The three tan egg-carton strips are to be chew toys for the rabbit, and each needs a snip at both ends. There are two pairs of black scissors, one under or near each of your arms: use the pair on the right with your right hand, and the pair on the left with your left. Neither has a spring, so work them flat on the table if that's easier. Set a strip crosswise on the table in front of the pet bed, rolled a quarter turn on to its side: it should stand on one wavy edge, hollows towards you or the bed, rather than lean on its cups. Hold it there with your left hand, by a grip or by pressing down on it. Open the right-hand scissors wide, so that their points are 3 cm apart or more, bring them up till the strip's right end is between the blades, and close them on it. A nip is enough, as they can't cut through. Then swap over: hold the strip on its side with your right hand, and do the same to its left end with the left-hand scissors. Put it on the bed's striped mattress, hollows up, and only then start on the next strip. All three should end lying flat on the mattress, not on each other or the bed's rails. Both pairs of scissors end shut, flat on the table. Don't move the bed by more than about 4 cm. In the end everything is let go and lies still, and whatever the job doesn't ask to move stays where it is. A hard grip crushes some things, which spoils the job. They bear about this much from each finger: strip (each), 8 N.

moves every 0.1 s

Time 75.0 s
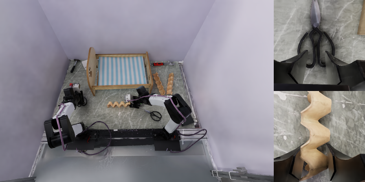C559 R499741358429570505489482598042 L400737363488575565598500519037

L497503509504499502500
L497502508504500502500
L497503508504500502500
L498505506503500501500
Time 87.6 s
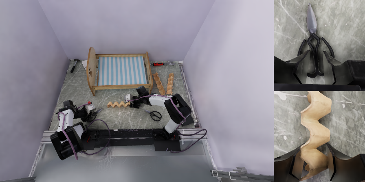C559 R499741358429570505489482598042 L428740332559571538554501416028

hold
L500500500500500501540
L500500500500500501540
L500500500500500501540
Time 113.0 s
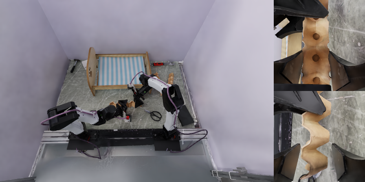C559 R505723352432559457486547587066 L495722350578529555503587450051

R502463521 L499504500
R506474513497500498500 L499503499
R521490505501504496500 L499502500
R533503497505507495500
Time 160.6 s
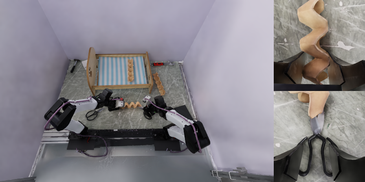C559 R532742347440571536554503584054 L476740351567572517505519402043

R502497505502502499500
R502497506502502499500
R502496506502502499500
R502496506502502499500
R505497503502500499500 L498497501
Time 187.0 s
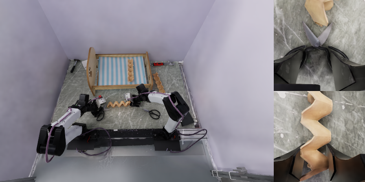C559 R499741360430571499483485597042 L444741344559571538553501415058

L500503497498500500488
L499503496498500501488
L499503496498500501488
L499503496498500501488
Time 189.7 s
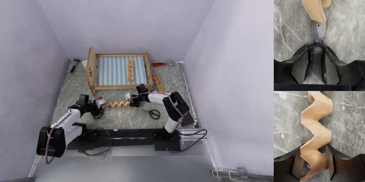C559 R499741360429570498483485597042 L443741343559572537553501415039

L502494505501499499522
L502494506501499498516
L503494506
L503494506
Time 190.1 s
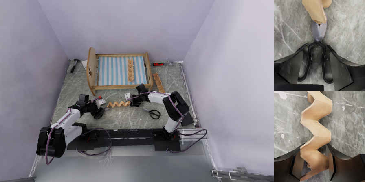C559 R499741360429570498483485597042 L443741343558572537553501415057

L503494506
R502498501 L499494505502502498500
R503495501 L495495503502505498500
R508493505 L493496501502508498500
R512493506 L491497501502509498500
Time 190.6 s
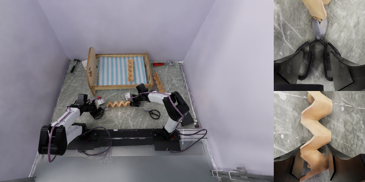C559 R499740360429570498483485597042 L441741343560572534550500413057

R514494506 L493497500502508499500
R515495505 L494497500503507500500
R512496502 L495498500503506500500
R511495502 L495499500502505500500
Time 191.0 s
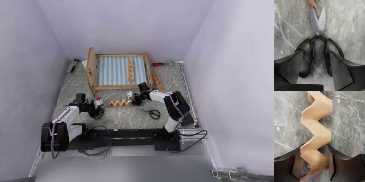C559 R502740363429571499483485598042 L440741342563571531543500410057

R510494502 L495498501502504500500
R510494502 L495498501501503500500
R510495502 L494498501501503501500
R508495500 L495498502
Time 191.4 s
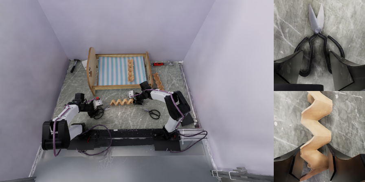C559 R505739364429571499483485597042 L439741341565571528540500408057

R505495499 L497498502
R503496498 L497498503
R502496498 L497499503
R502496498 L497499503
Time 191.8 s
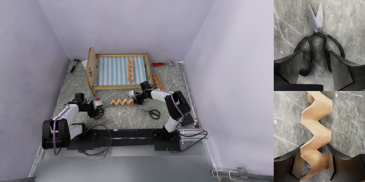C559 R505739364429571498483485597042 L438741341565571527538501408057

R502496498 L498499503
R502496499 L498498503
R502496499 L499499503
R501496500 L499499503
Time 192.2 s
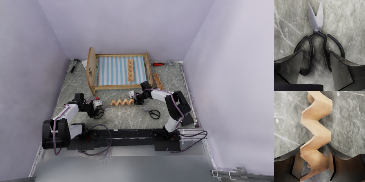C559 R506739364430571497482486597042 L438741341565571527539500408057

R500496500 L499499503
R500496501 L499499503
R500498500 L499499503
L499500503
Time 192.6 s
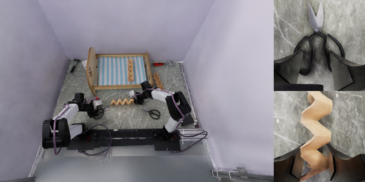C559 R506738364429571498482485597042 L438741341565571527539500408057

L499500502
hold
L499500501501499500463
L500501500500499500463
L501500500500500499474
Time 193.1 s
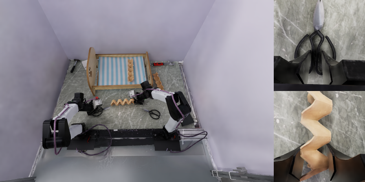C559 R506738364429571498482485597042 L437741342563572528540501408022

L503500498
L503500497
L503500498
L503500498
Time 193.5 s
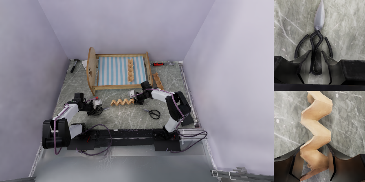C559 R506738364429571498482485597042 L437741342563572528540501408021

L503500498500501499486
L503500498500501499486
L503500498500501499492
L502500499
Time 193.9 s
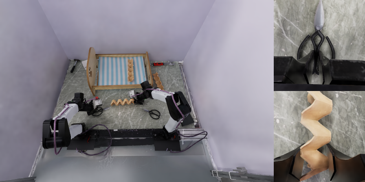C559 R506738364429571498482485597042 L437741342564572528540500408010

L502500499
hold
L498496497
L495492495500499499500
L490492489500495499500
L486492485502492499500
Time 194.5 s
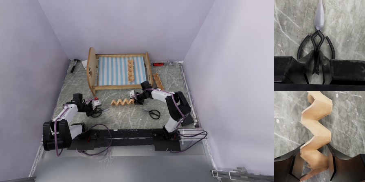C559 R506738364429570498482485597042 L436741339563573527543497410010

L485493483504490500500
L486494482503490500500
L490498486503494499500
L493502491502497499500
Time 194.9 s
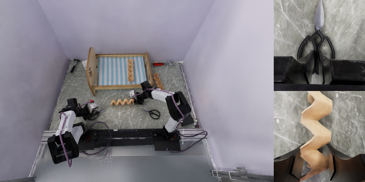C559 R506738364429570498482485597042 L430740333557573538556500417010

L497502496
L501499501503503498500
R500490498498501499500 L501497503504503499517
R500479496496501499500 L501497503503502499517
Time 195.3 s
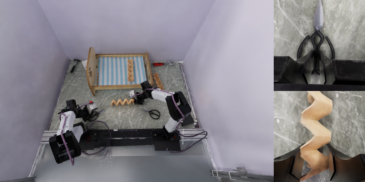C559 R506737364429571497482486597042 L430741332558572538555499417019

R500476489489501499500 L500485504503502500513
R500476484481501498500 L499473506503502500500
R501485475474501497500 L509462507507503501540
R503493468468501496500 L518455509511504502540
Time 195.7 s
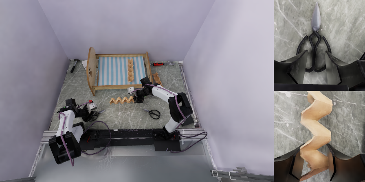C559 R505729363429570493482492598042 L431738331559572536555497416037

R505502471472502496500 L519464507511504502540
R506506471472502496500 L525470503510502501516
R505504473473502496500 L528476503509500501511
R503500475474502497500 L535475505513501502500
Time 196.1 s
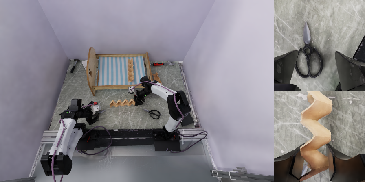C559 R506728356431569477483515597042 L442729329563569536541510409080

R502499477474502497500 L537474510517499501500
R503499475473502497500 L535476514517495500500
R502498475473502497500 L535477517517492500500
R502498477475502497500 L537472521521491498500
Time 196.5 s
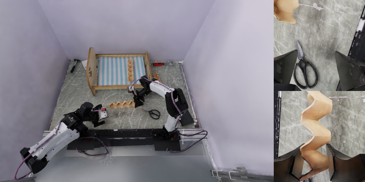C559 R506727351432565466484532593042 L454726325564568535527523406080

R502498479477501497500 L540467524523490496500
R502498481479501497500 L541465526523490494500
R502499485483501498500 L545462526525492492500
R502500488487501498500 L551457525528495489500
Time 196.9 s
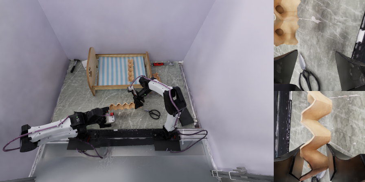C559 R506726347433561458485544589042 L463726325561568542519538410080

R501500492490501499500 L544456523524496487500
R501501494491502499500 L544455521525498485500
R500501496492502499500 L544454520526500485500
R500502496493501499500 L547457516529505487500
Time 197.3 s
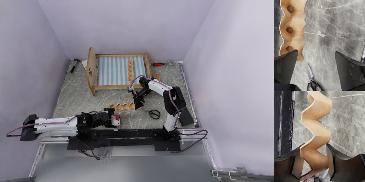C559 R506726346433560457485546587042 L473723327563559550515554417080

R500502496493501499500 L546461514530507488500
R500501497495501499500 L540468515531507490500
R501499498 L535470514529507489500
L528468512524505488500
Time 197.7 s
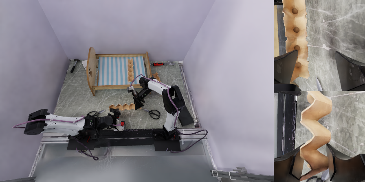C559 R506726345433558454486551585042 L481725329567551554503571430080

L527464511521504487500
L526464509519504487500
L524469507518503488500
L521472506517503489500
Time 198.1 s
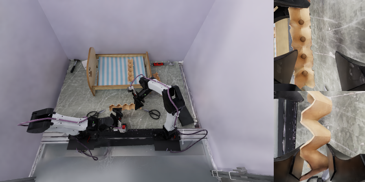C559 R506726345433558454486552585042 L486724330572543555498580440080

L520471506516503489500
L520470506515503488500
L518470505513502488500
L515471504510501488500
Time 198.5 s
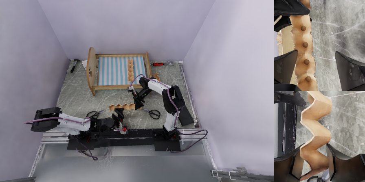C559 R506726345433558454486552585042 L488724331575538555495586449080

L512471504507499488500
L510472503506499488500
L509475503504498489500
L508477502504498490500
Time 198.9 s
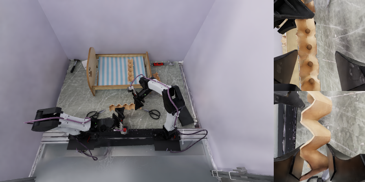C559 R506726345433558454486552585042 L490721331576533555497588452080

L507479502503498491500
L505483502502498492500
L504487502501498494500
L503491502500499496500
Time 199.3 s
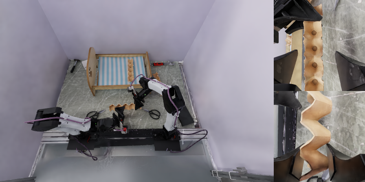C559 R506726345433558454486552585042 L491718332577528557503589454080

L503494501
L502496500
L502497500
L502497500
L502497500
L502497500
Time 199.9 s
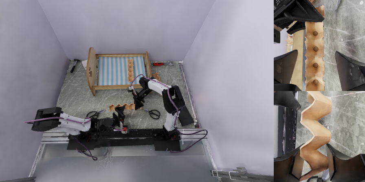C559 R506726345433558454486552585042 L491717332577527558504589454080

L501498500
hold
L500502500
L499504500
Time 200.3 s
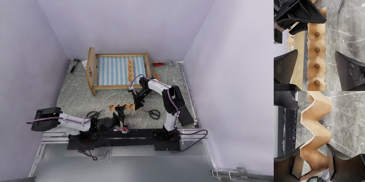C559 R506726345433558454486552585042 L491716332578526558505589454080

L500504499
L500503499
L500502499
L499502500
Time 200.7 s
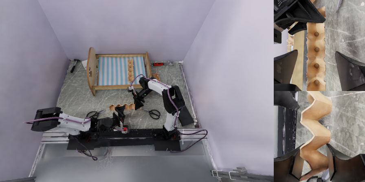C559 R506726345433558454486551585042 L491716332577526558504589454080

hold
hold
hold
L504503509
L508505518498500499500
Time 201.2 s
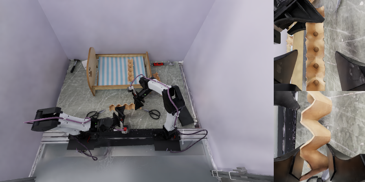C559 R506726345433558454486551585042 L491717332577527557503589454080

L509508525
L510504524499501497500
L511500518501503495500
L512495511502504494500
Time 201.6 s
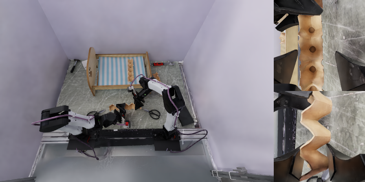C559 R506726345433558454486551585042 L492723340574532559502586450080

L511493509503504494500
L510492509503504495500
L508493510503503495500
L507494510503502496500
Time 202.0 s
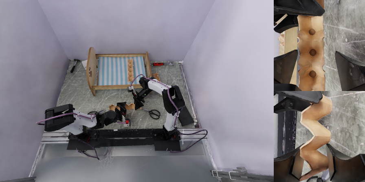C559 R506726345433558454486551585042 L493724343576531558503586449080

L507495508503502497500
L506495508503502497500
L506494508503502497500
L505493506503502497500
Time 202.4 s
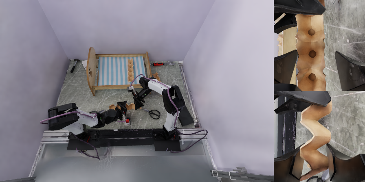C559 R506726345433558454486551585042 L493725345576531557503586449080

L505492504503502497500
L504491502504502497500
L504492502504502497500
L503493502503501497500
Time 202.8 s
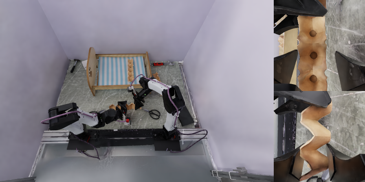C559 R506726345433558454486551585042 L494725345577530557503586450080

L502494502503501498500
L501495501
L501497501
hold
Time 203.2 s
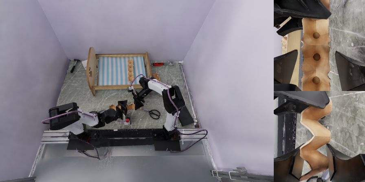C559 R506726345433558454486551585042 L495723346578527557505587452080

hold
L499502500
L498502500
L498502499
L498502499
L499502499
L499502499
L499502499
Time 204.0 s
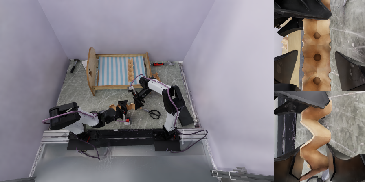C559 R506726345433558454486551585042 L495723346578527557505588452080

L499502499499500501469
L499502499499500501469
L499502499499500501478
hold
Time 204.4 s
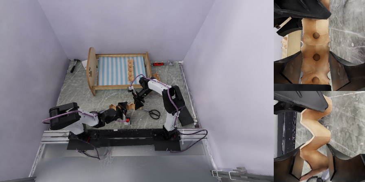C559 R506726346433558454486551585043 L495723346578527557505588452051

hold
hold
hold
hold
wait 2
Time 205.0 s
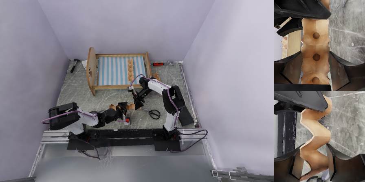C559 R506726346433558454486551585042 L495723346578527557504588452051

hold
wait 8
R500501500500500500524
R500501500500500500524
R500500500500500500518
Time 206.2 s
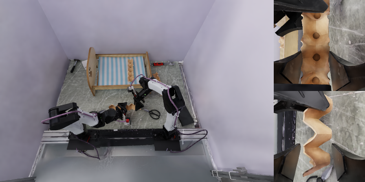C559 R506726346433559454487551585065 L494725346577530556502587450051

L502495501502500497500
L502493501502500497500
L502493501502500497500
L502494501502500497500
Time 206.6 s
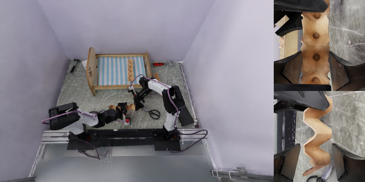C559 R507727346433559454487551585066 L494725346577530556503587450051

R499489506 L502494501502500497500
R498479512 L501496501
R499467518
R503463520500500500500 L499503500
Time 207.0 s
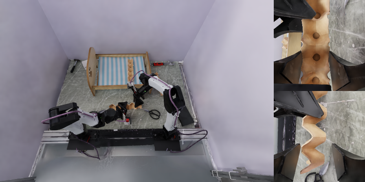C559 R505718351431559458486547587066 L495722346578526557506587452051

R506474511497500499500 L499504499
R519489502501503497500 L498504499
R531501495505506495500 L498503500
R541505493512509495500 L497494510498497500500
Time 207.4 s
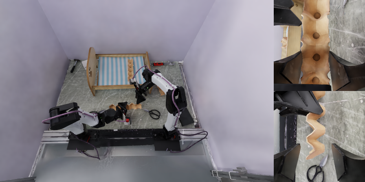C559 R508713354430560461490545589066 L495723346578526557506587452051

R545501496519511496500 L496486520496493497500
R540501502520510497500 L495476530494490494500
R535504507518509496500 L499465536492488490500
R531508509515508496500 L502461536491488489500
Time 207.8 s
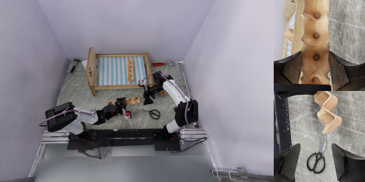C559 R522708352428567483502527596066 L492719354573526564513586451051

R531511508513507496500 L501465535490488490500
R532508507513507496500 L500469534488489491500
R533505508514506497500 L498471534488488491500
R522506507510503497500 L499479522490492493500
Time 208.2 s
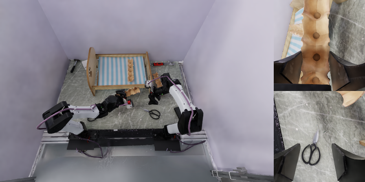C559 R533707354429570501513512598066 L491708367564523573530580448051

R518508505508502497500 L500477522491492492500
R515509505506501497500 L498477524490491492500
R518510504507502498500 L497469534490488490500
R514508504505502498500 L497466539489487489500
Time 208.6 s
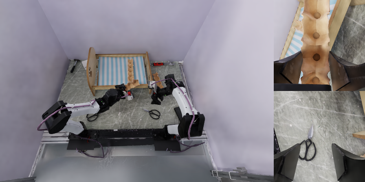C559 R537707356430571508516505599066 L490701374560523577539575447051

R508509502503500498500 L496473539488487490500
R502510502 L495480538487487491500
R501511502 L493485538487487491500
R501511502 L493486540487487491500
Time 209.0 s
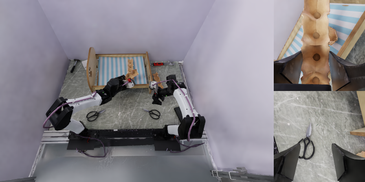C559 R539706356430571511517501598066 L489692389550524583555565448051

R501511501 L492485541488486490500
R501510501 L495489528490490492500
R500508501 L495493528491491492500
R500505501 L494497531491490492500
